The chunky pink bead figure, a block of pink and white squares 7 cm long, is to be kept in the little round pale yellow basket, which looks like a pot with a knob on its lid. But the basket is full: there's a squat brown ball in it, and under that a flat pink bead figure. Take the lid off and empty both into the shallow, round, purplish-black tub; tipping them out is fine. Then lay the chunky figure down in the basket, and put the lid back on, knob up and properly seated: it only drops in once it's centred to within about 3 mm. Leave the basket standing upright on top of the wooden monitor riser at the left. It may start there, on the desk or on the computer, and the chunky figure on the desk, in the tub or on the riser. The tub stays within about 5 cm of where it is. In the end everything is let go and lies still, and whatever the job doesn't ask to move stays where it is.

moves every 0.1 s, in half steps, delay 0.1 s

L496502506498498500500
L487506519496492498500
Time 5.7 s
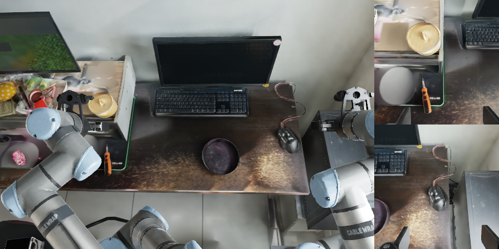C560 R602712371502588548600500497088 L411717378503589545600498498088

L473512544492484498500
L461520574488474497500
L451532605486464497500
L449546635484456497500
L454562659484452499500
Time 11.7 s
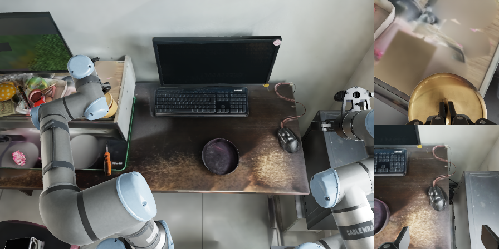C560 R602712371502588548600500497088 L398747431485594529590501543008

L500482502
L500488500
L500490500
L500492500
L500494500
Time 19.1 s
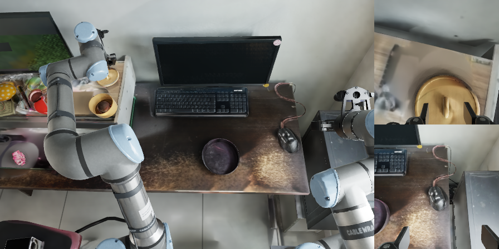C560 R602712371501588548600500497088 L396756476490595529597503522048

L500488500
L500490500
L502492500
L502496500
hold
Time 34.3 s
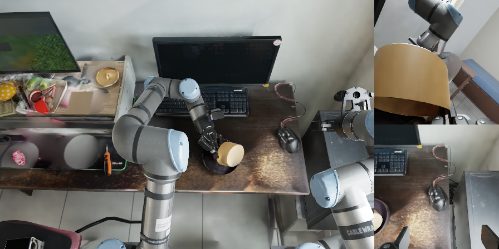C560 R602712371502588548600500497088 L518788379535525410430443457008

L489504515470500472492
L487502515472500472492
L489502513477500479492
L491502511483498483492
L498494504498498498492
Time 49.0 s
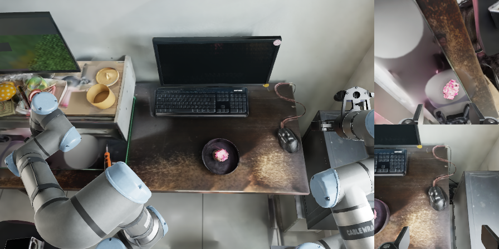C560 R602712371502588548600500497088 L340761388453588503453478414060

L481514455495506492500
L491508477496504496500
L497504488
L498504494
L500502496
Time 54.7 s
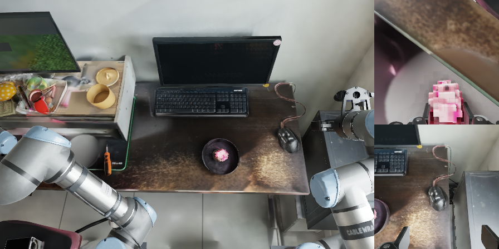C560 R602712371502588548600500497088 L292811395499600499419499442042

L502502498500500498460
L502502498
L502502498
L502502498
L502502498
L502492498
L502482498
L502470498
L500460498
L498450500
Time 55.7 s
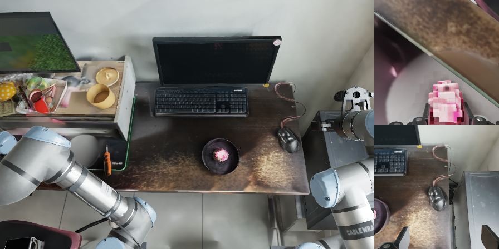C560 R602712371502588548600500497088 L293810394501600499419500442042

L498448502
L498458502
L498470502
L498478502
L498486502
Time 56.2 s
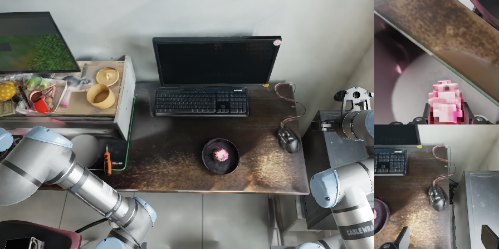C560 R602712371502588548600500497088 L293805394501600499419500442042

L498488502
L498490502
L498492502
L500494500
hold
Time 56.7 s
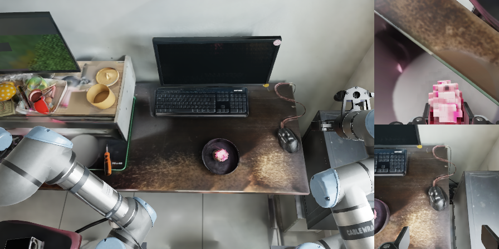C560 R602712371502588548600500497088 L293804394500600499419500442042

hold
hold
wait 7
L516482507500502500490
L561432520500508500490
L632362532500516500490
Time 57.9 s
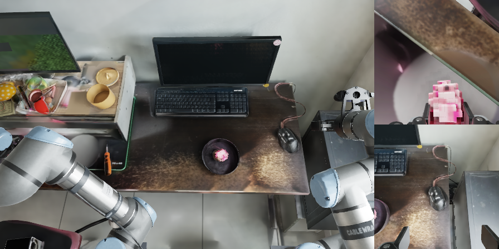C560 R602712371502588548600500497088 L293803394500600499419500442042

L712292537500526500490
L689318530500522500490
L647364519500516500490
L684346507500520500490
L733320490500526500490
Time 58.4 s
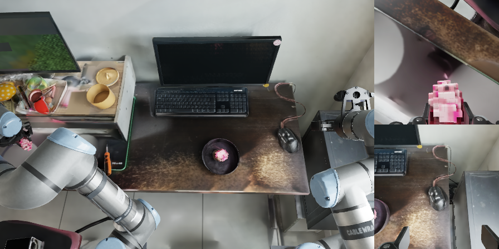C560 R602712371502588548600500497088 L316780399500600499413500450042

L705346487500522500490
L734336469500526500490
L674384471500518500490
L677390461500518500490
L647412463500516500490
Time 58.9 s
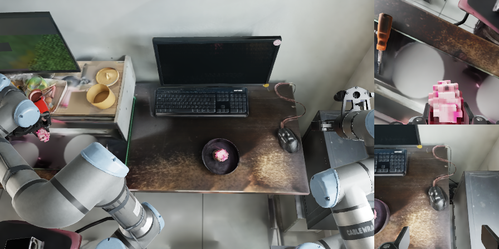C560 R602712371502588548600500497088 L346757397500600500408500461042

L608438471500512500490
L569460478500508500490
L539478488
L520488493
L510494497
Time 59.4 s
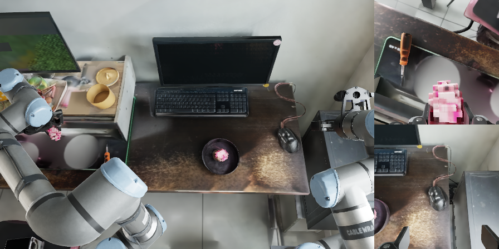C560 R602712371502588548600500497088 L361748393500600500406500466042

L506498498
hold
hold
hold
hold
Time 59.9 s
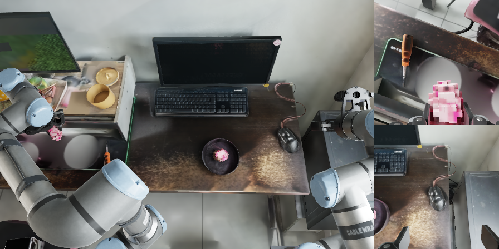C560 R602712371502588548600500497088 L362747393500600500406500466042

hold
L507496522
L529488582500504500490
L566480660500510500490
L616478736500516500490
L605484705500514500490
L644490729500516500490
L614496665500510500490
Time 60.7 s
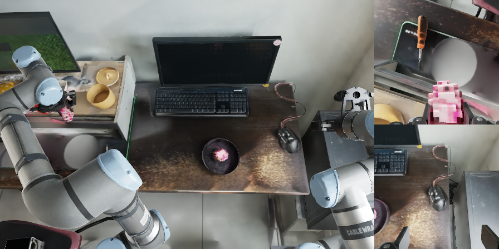C560 R602712371501588548600500497088 L372745415500600500404500471042

L636502669500512500490
L624506640500510500490
L596506604500508500490
L564506568
L536504538
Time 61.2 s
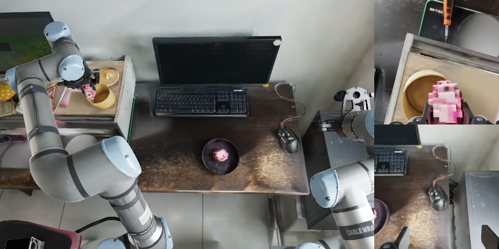C560 R602712371501588548600500497088 L390745438500600500403500477042

L517502519
L507502510
L502500504
hold
hold
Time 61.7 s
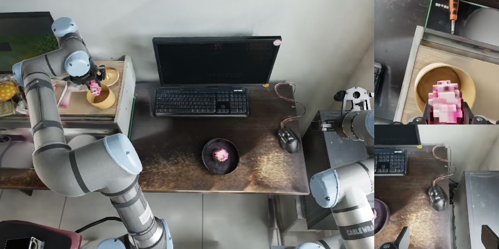C560 R602712371501588548600500497088 L394745442500600500403500478042

L496500498
L498500498
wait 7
L500508500
L502518500
L502528500
L504536500
L504540500
L504542500
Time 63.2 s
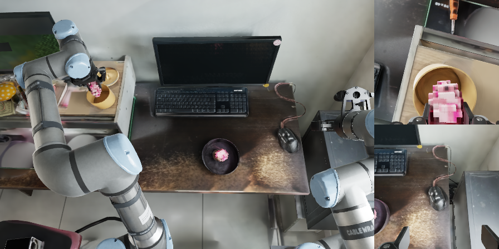C560 R602712371501588548600500497088 L394748442500600500403500478042

L502542500
L502542500
L500544502
L500544502
L500546502
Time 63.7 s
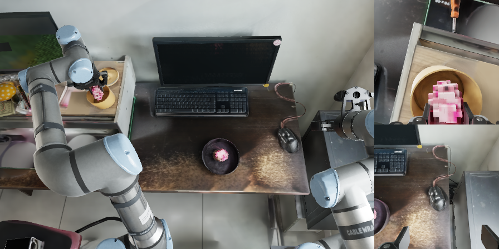C560 R602712371501588548600500497088 L394754442500600500403500478042

L500546500
L502546500
L502546500
L502542500
L500538500
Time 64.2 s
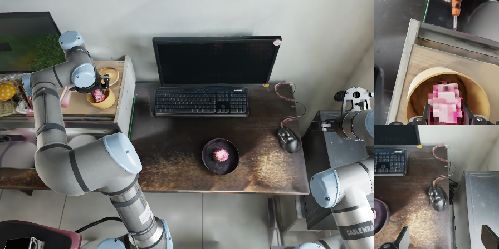C560 R602712371501588548600500497088 L394760442500600500403500478042

L500534500
L500530502
L500524502498500500514
L500516502498500500509
L500512500498500500509
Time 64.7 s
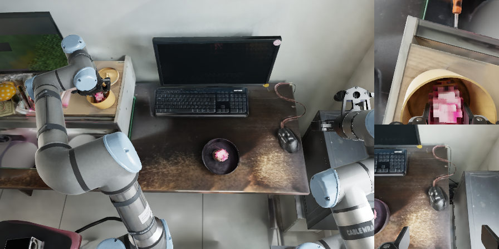C560 R602712371501588548600500497088 L394764442500600500403500478042

L502508500500500500509
L500506500500500500508
L500506500
L500504500
hold
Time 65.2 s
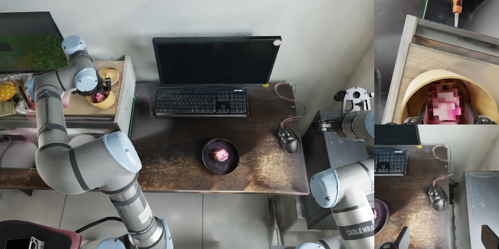C560 R602712371501588548600500497088 L394765442500600500403500478050

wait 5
L500488500
L500478500
L500468500
L500458500
L500454500
L500450500
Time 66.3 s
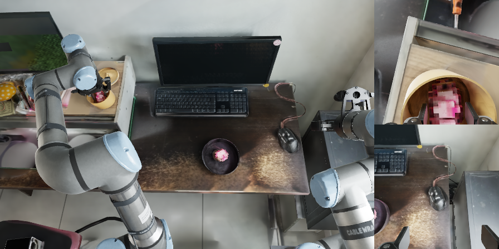C560 R602712371501588548600500497088 L394763442500600499403500478050

L500450500
L500450500
L500448500
L500448500
L500448500500500500519
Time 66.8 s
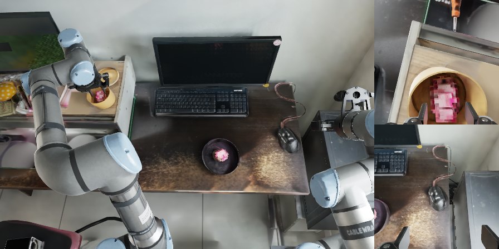C560 R602712371501588548600500497088 L394756442500600499403500478050

L500448500500500500519
L500448500500500500537
L500450500502500500537
L500460500502500500528
L500470500502500500518
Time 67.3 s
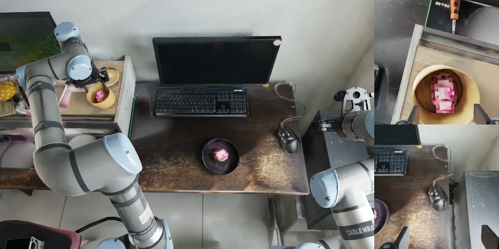C560 R602712371501588548600500497088 L394750442500600499403500478074

L500480500502500500508
L500486500
L500490500
L500492500
L500492500
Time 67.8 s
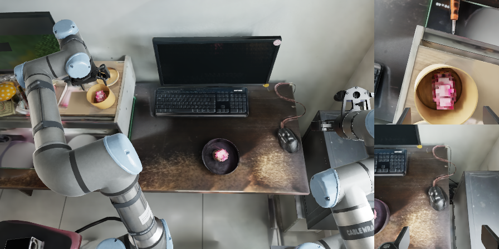C560 R602712371501588548600500497088 L394747442500600499403500478087

L500494500
hold
hold
hold
hold
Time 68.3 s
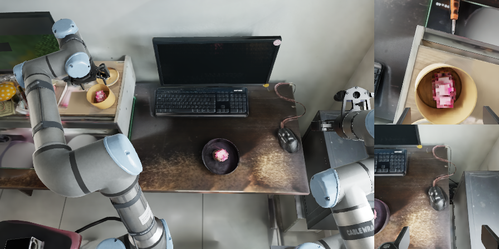C560 R602712371501588548600500497088 L394746442500600500403500478087

hold
L500502508
L496500532498500502500
L494498566
L496500602496500504500
L498502632494500504500
L503510648494500504500
L508518653494500504500
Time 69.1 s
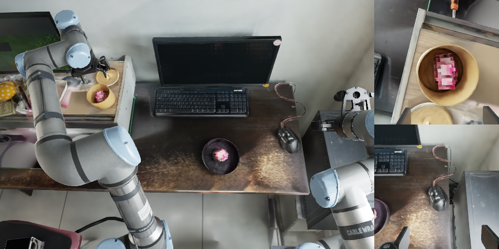C560 R602712371501588548600500497088 L393745453499600499403499478087

L513528643494500504500
L514532621496500504500
L514530591
L510524559
L508516535
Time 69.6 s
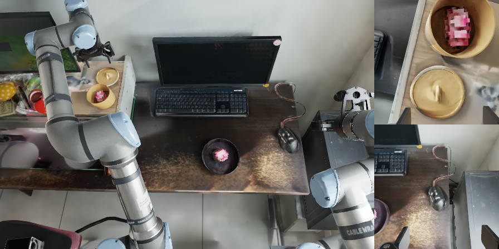C560 R602712371502588548600500497088 L395748473497600497403496478087

L505512518
L503508508
L502508504
L502506502
L502506500
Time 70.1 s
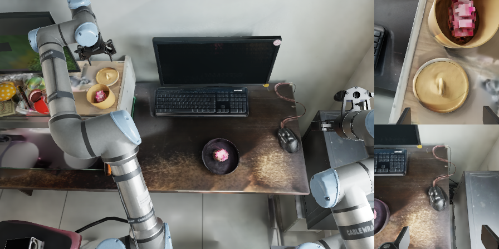C560 R602712371502588548600500497088 L396749476497600497403496478087

L500504500
hold
hold
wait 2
L500510498500498500487
L502520496500496502487
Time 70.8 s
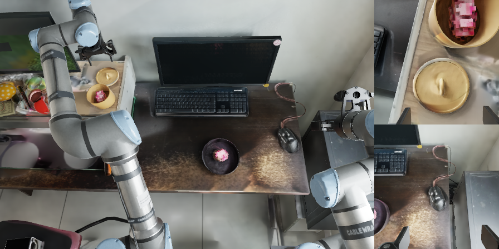C560 R602712371502588548600500497088 L396750476497600496403496478087

L502528494500496502474
L502530494500494502474
L504532492500494500470
L504534492500494500474
L504534492500494500470
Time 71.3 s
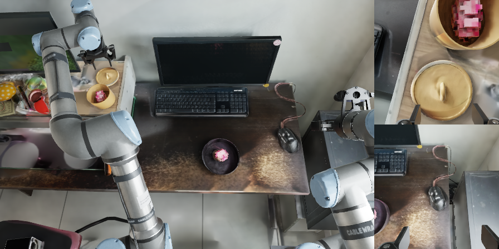C560 R602712371502588548600500497088 L396755475496600495403495475064

L504534492500494500474
L504534494500496500477
L502536494502496500482
L502536496502498500490
L502536498502498500494
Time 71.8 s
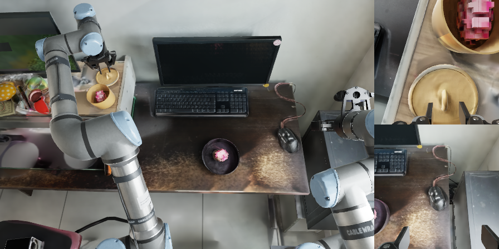C560 R602712371502588548600500497088 L396761474496600495404495473034

L502530500
L502526500
L500516500500500500470
L500508500500500500470
L500502500500500500470
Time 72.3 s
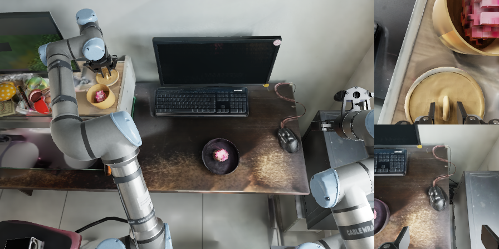C560 R602712371502588548600500497088 L396766474496600495404495472030

hold
L500498500502500500481
L500498500502500500492
L500498500502500500492
L500498500500500500492
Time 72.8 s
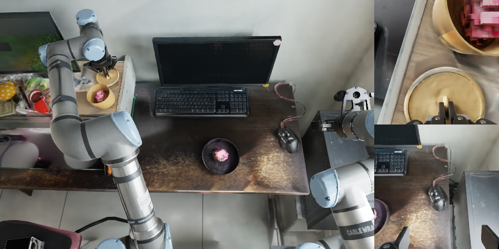C560 R602712371502588548600500497088 L396766474496600495404495472008

hold
hold
hold
hold
L500488502
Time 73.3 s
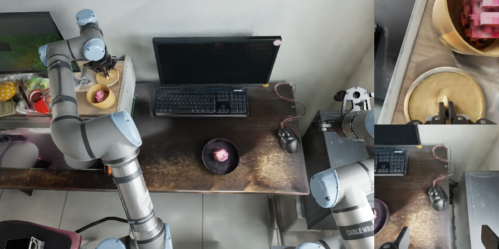C560 R602712371502588548600500497088 L397766474496600495404495472008

L500478502
L500470500
L500464500
L500460500
L502458500
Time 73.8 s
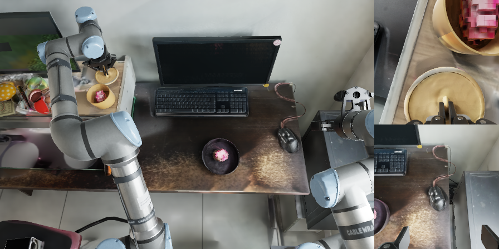C560 R602712371502588548600500497088 L396763474496600495404495472008

L502458498500504500492
L502458496500508500492
L502458492502514500492
L503458488502520498492
L505458482502528498492
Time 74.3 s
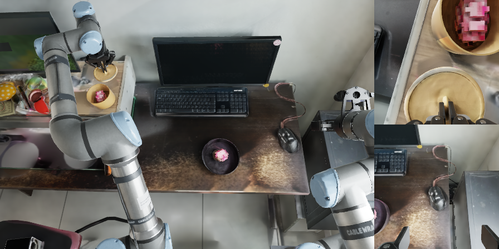C560 R602712371502588548600500497088 L397758473496600495403495475008

L505456478502534498492
L506460474502540496492
L506464472502542496492
L506464470502546496492
L508464470504546496492
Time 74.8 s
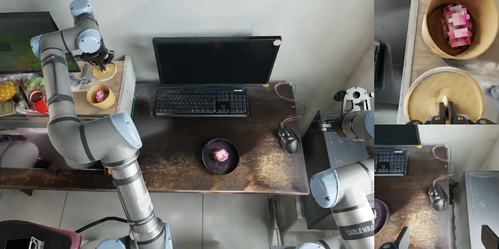C560 R602712371502588548600500497088 L397752470497600496400497493008

L508464470504548496492
L508466470504548496492
L505472476502536496492
L503480484502526498492
L503488490502514498492
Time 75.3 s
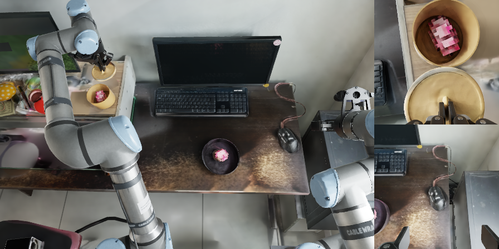C560 R602712371502588548600500497088 L398748466498600498401499516008

L500492494500508500492
L500494496
L500496498
L500496498
L500496498
